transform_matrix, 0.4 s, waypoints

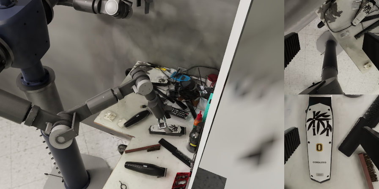R 690 -72 93, 41 7 -91, 14 -99 -2, 73. L 459 387 404, -1 -1 -100, 67 -74 0, 75. Camera 732 -804 1057, -16 67 -72, 97 23 0
right matrix: 0.903 0.144 0.406 0.690 0.124 -0.990 0.073 -0.072 0.412 -0.016 -0.911 0.093; gripper: 0.073
left matrix: 0.739 0.674 -0.015 0.459 0.673 -0.739 -0.014 0.387 -0.020 0.000 -1.000 0.404; gripper: 0.075

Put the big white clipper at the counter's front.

right matrix: 0.902 0.154 0.403 0.690 0.137 -0.988 0.070 -0.053 0.409 -0.008 -0.912 0.096; gripper: 0.075
left matrix: 0.740 0.672 -0.015 0.459 0.672 -0.740 -0.012 0.387 -0.020 -0.001 -1.000 0.404
